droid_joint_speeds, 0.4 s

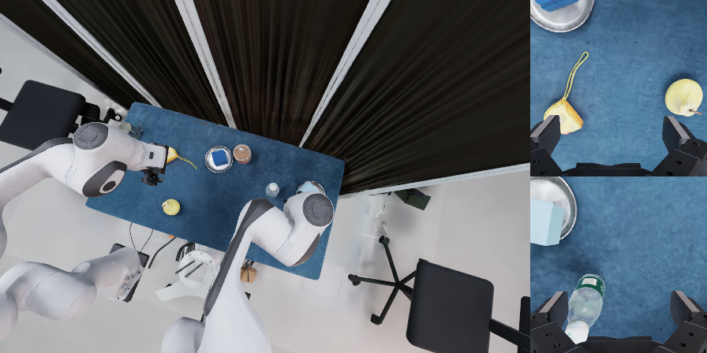R joints -6 -9 -8 -136 4 125 42, 455 -354 248, -2 8 -100, -97 23 4, 85. L joints 0 -11 -13 -138 -2 128 18, 452 144 249, 0 1 -100, -96 -26 0, 85. Camera 418 -278 1002, 17 6 -98, 33 -95 0

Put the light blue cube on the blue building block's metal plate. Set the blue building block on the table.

[-0.08, 0.43, -0.05, 0.38, 0.16, 0.03, -0.05, 0.00, -0.05, 0.42, -0.06, 0.33, 0.13, 0.08, -0.41, 0.00]
